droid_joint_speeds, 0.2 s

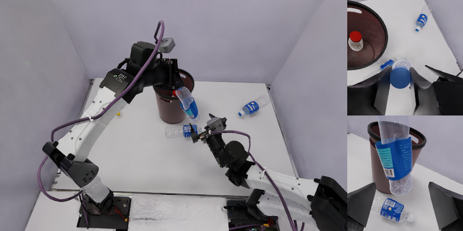R joints 51 64 23 50 23 -19, 285 -78 254, 88 45 15, 41 -87 27, 86. L joints -33 95 114 -45 9 -22, 360 20 391, 65 -62 -43, -49 -78 39, 31. Camera -125 29 874, 57 0 -82, 3 -100 1

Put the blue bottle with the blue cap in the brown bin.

[-0.36, 0.00, 0.14, -0.50, 0.47, 0.52, 0.00, 0.04, -0.13, 0.52, -0.17, -0.20, 0.24, 0.89]
